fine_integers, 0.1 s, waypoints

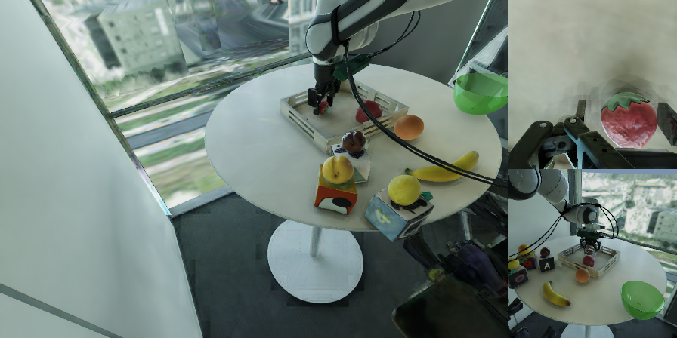R 769 28 20, -1 0 -100, -28 96 0, 70. Camera 156 509 496, 68 -22 -70, -41 -91 -12
76936,2751,1996,4497,-30979,-6,6962

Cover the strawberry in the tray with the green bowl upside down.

77123,2806,2336,4499,-31050,-18,6974
